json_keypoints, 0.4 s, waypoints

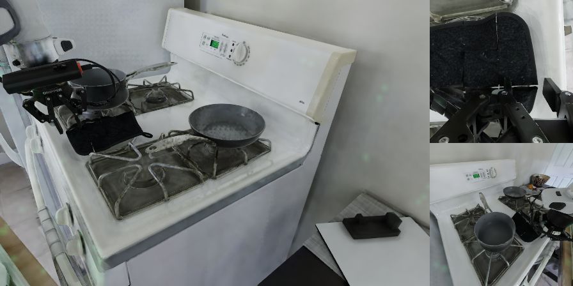R 317 183 63, 14 -6 -99, -89 42 -15, 42. Camera 68 -461 420, 68 50 -55, 62 -78 6
{"arm": {"points": [300.2, 190.8, 182.1, 344.4, 169.9, 68.2, 288.8, 196.4, 58.8]}}

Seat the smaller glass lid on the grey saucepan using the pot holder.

{"arm": {"points": [325.5, 184.2, 223.0, 364.1, 130.2, 109.3, 305.3, 220.7, 98.1]}}
